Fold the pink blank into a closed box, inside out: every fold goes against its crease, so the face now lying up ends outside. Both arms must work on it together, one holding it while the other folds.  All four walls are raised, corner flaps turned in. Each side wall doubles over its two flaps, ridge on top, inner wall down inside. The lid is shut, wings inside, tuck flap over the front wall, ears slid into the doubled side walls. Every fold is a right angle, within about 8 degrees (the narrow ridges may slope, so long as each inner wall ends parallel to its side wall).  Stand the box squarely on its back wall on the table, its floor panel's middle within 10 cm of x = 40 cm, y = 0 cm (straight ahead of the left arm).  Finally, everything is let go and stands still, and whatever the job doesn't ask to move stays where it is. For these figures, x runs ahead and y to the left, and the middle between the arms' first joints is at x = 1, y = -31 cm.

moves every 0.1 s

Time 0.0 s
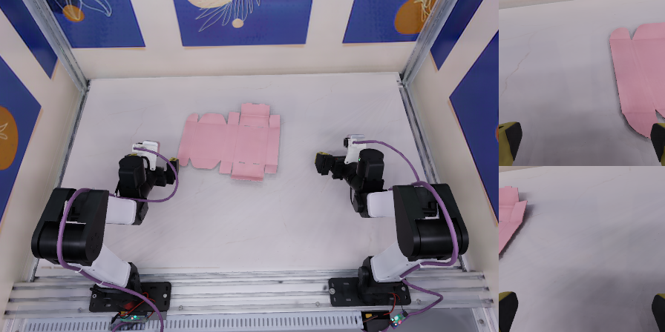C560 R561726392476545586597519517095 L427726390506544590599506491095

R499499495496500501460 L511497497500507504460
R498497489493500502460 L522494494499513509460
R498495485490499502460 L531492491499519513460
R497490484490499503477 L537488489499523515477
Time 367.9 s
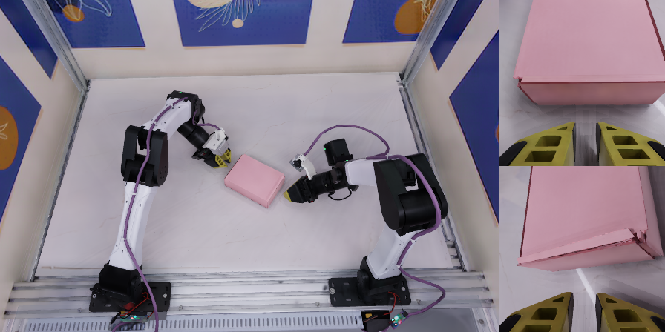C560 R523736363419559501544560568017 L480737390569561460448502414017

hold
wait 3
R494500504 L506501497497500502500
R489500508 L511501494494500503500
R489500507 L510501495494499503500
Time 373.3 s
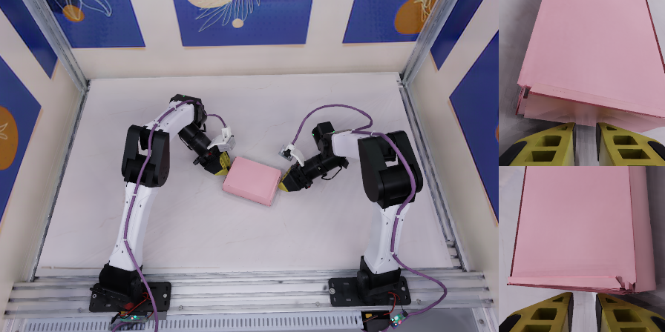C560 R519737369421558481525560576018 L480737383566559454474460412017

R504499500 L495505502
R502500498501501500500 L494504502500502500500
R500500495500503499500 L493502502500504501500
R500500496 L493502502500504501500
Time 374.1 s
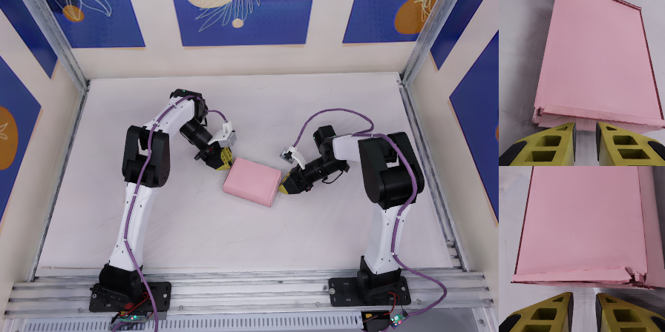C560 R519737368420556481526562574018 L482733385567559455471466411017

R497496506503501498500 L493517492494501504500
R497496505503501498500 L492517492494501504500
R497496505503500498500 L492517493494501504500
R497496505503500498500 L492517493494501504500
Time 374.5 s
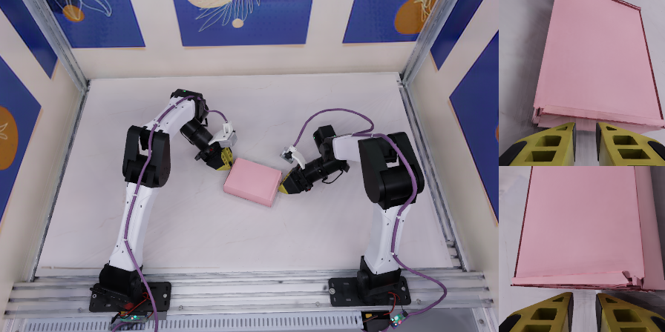C560 R519737368420556481527562573018 L482733385567559455470466411017

R497497505504500498500 L492517493494501504500
R497496505504500498500 L492517493494501504500
R497497505504500498500 L492517493494501504500
R498497505504499499500 L492516493494501504500
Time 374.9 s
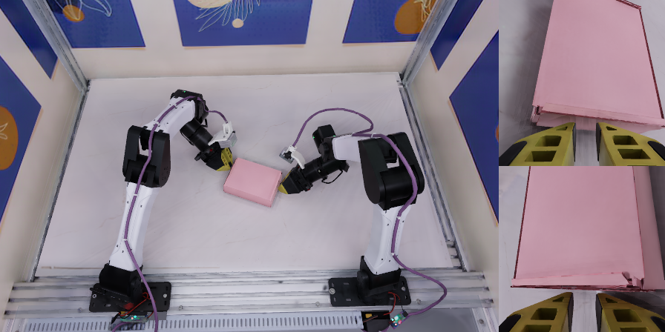C560 R519737368420558481528562573018 L482734385567559454471464411017

R498497504504499500500 L493514494495501504500
R498497504503500500500 L495507495497501503500
R499498504 L497499497
R499499503 L498495497
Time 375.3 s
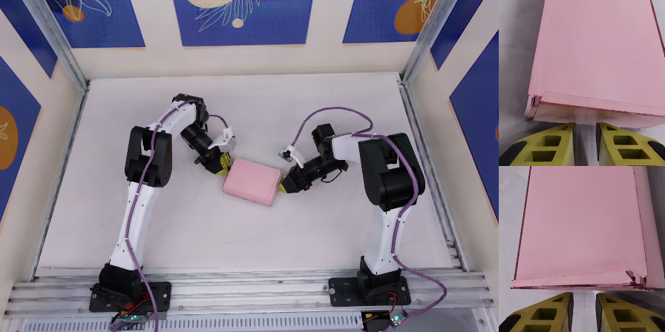C560 R519737368421558482528561574018 L480738384564560452471461413017

R500500503 L499495498
L499494498
L499494498
L500494498
L500494498
L500494498
L500494498
L500495498
L500495498
L500495498
L500495498
L500495498
L500495498
L500495498
R500500500 L500495497
R499500500 L501495497
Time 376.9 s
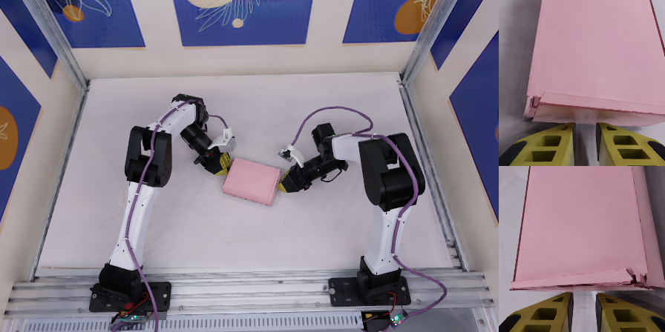C560 R519737369421558483528560575018 L480739384564560452471461413017

R498494500503499499500 L500490497502499498500
R497489500507499498500 L499484498505499497500
R496485500510498497500 L498482500510499496500
R494484500512498496500 L500484506515499494500
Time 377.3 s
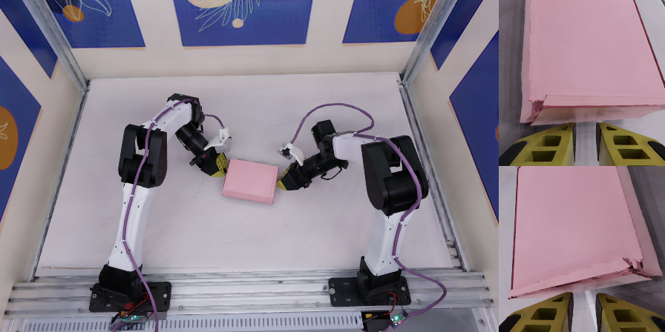C560 R518734370422560486529556578018 L478735380564559451472459413017

R494490497511498496500 L502490511518499493500
R494496495510499496500 L505498517522499491500
R494499493510498496500 L507502522525499490500
R493499494510498495500 L507503525527499490500
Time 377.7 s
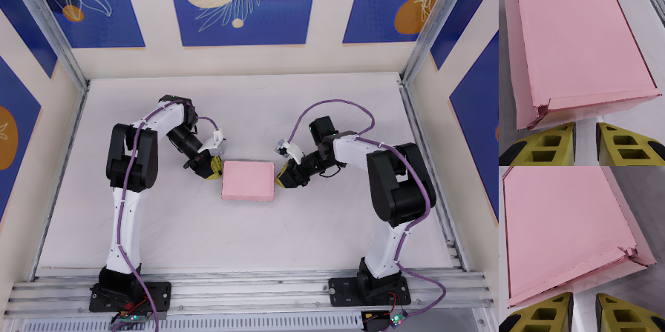C560 R517730371425565493529543586018 L475729375565561455473463411017

R493498496511498496500 L507502528529499489500
R492498496511499496500 L507500530530499489500
R493499495511499496500 L508500530530499489500
R493500496511499496500 L508499532530499488500
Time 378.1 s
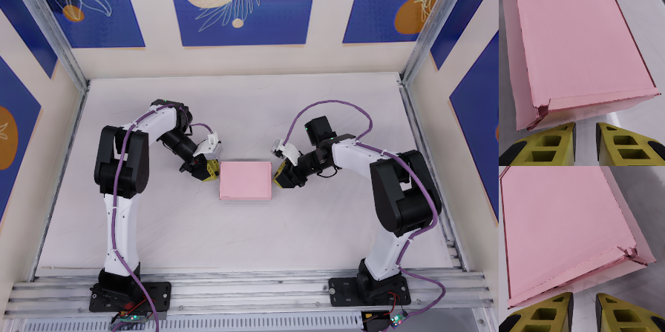C560 R515728370428569500529531590018 L473728374568564463474474407017

R495501497508499497500 L510501532527500489500
R497503498505499499500 L511501533524500490500
R498504497 L513502532520500491500
R498505496 L513502530518501492500
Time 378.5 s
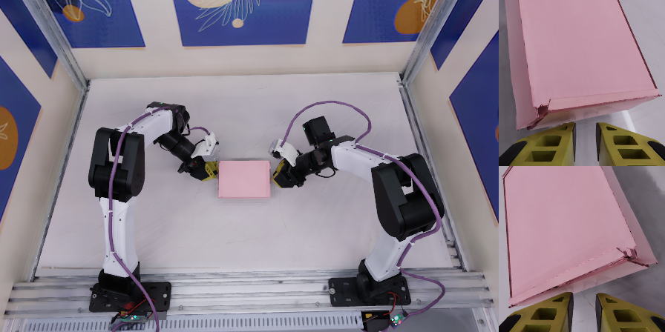C560 R514727371429570503529526592018 L472728375569565468474481405017

R499505495 L513501529517501492500
R498505495 L512501528517501492500
R498504495 L512501527516500492500
R498501498 L511501525514500493500
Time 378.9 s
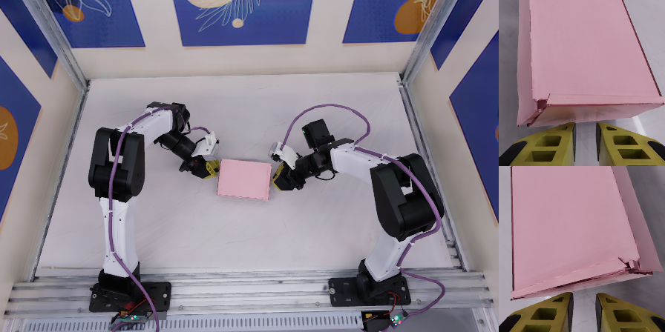C560 R514729369429570502529526592018 L473728378571565472473487404017

R499498501 L509501521512500495500
R499497503 L507501516509500496500
R499497503 L505501512507500497500
R499498502 L504501508505500499500
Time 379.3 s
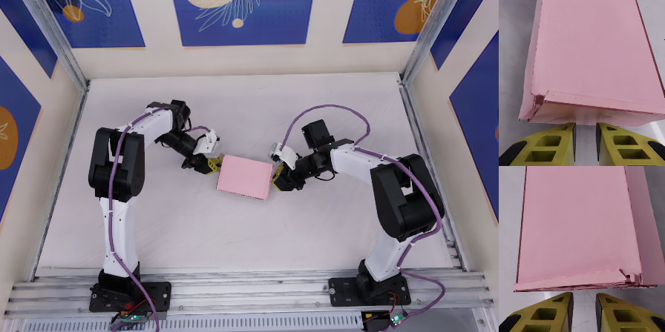C560 R514728369429570502529526592018 L475728382573564477473496404017

R500499502 L502501505
L501501501
hold
hold
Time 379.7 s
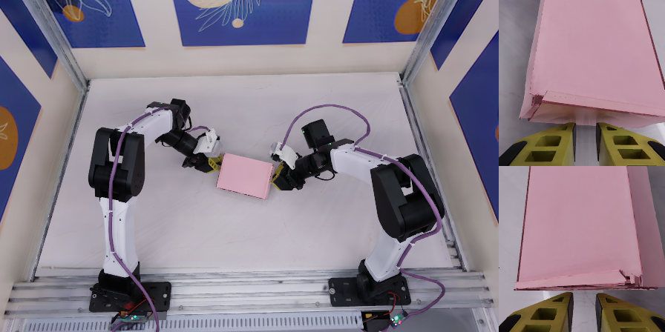C560 R514728370429570503529526592018 L475728383574564478473498404017

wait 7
R497497501505499498500 L496498498504499499500
R493494502509497497500 L492495497508497498500
R490491503513495496500 L488492496512496497500
R487490506516494496500 L486488500515495496500
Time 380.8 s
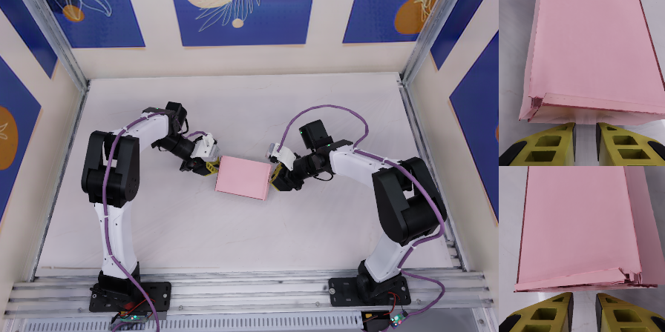C560 R512727369431572505527520594018 L473727380575565484475505403017

R486490509518494496500 L485488503517494495500
R485490511519494497500 L484491504517494495500
R484490513520494497500 L483493505517493495500
R484490514520494497500 L482492507517493495500
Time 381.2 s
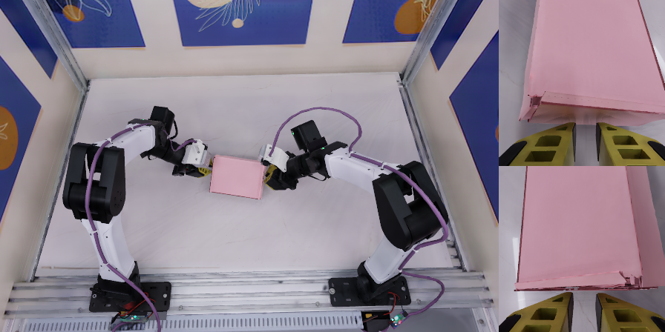C560 R508725370433573511521505598018 L468724379577564498481520404017

R483491514521494497500 L482492507518493495500
R482491514521494498500 L481492508518493495500
R481491515521493498500 L480492508518493495500
R481491515521493498500 L480493508518493495500
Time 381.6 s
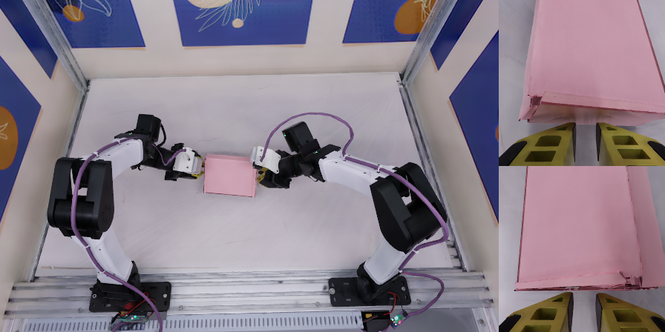C560 R503724371434573518515489598018 L463723378578561512487535407017

R480492516521493498500 L480493508519492496500
R479494516521493499500 L479494508519492496500
R478496517520493499500 L478493509519492497500
R477498518520493499500 L477494510519492497500
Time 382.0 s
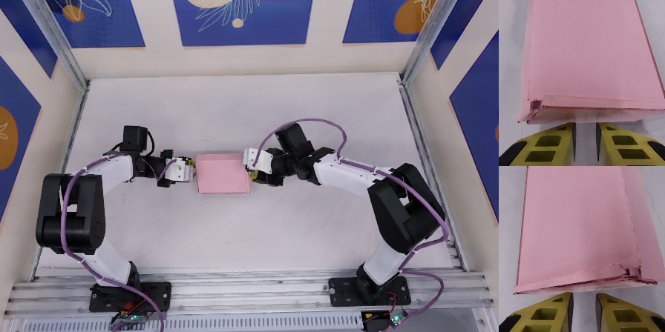C560 R498721374432569526507472596018 L457722376577557527494549413017

R475502517519493499500 L476494510520492497500
R474506517518493498500 L474494510520492497500
R472507518518493498500 L473492511521492498500
R471506519518493499500 L473491512521492499500
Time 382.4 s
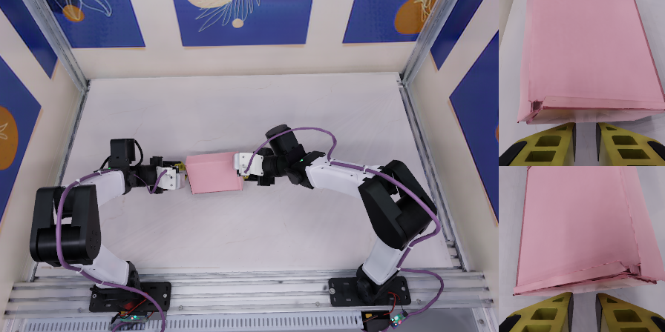C560 R492722376430565530499457590018 L450723376576552540501560420017

R470503521518493499500 L471491512522492500500
R469500523519493500500 L470491512522491500500
R467498524519493501500 L468492512522491501500
R466499523519492501500 L467492512522491502500
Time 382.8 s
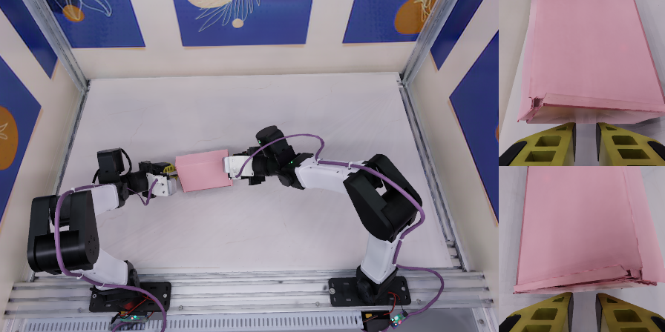C560 R484722380427560534493444583018 L443724376572545553508571430017

R464500522519492502500 L466491512522491503500
R463500521519492502500 L465491512523490504500
R461501521518492502500 L463492511522490505500
R458502521517491502500 L461493510522490505500
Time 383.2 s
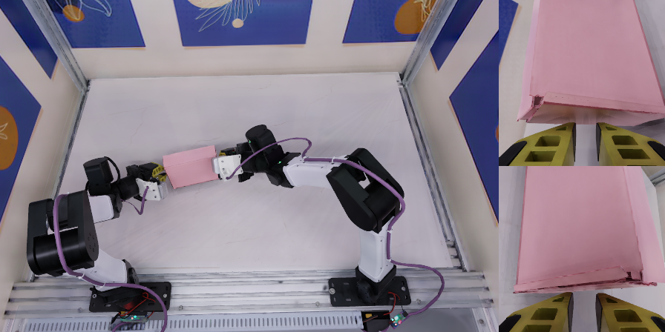C560 R475722385423552536487432572018 L434723377566536566513581443017

R458502519515492502500 L461495510519491505500
R461504516512492502500 L464498509516492505500
R466506511510493501500 L468498507513493505500
R475507507506495500500 L477498505510494505500
